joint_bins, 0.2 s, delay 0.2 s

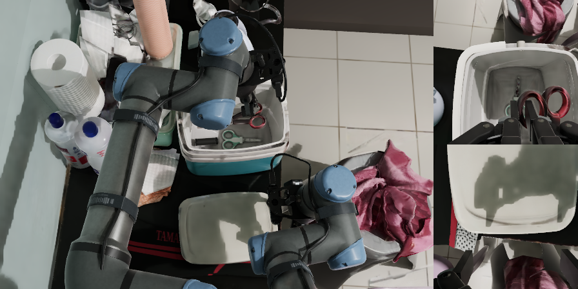R joints -76 -94 -126 -49 102 -84, 447 -174 77, -2 21 -98, 99 14 0, 88. L joints -97 -118 -69 -79 75 74, 678 -73 244, 4 -26 -97, -99 -14 0, 10. Camera 146 -20 1382, 35 2 -94, 6 -100 0

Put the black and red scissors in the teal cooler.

128 128 128 128 128 128 255 128 121 113 150 128 128 0
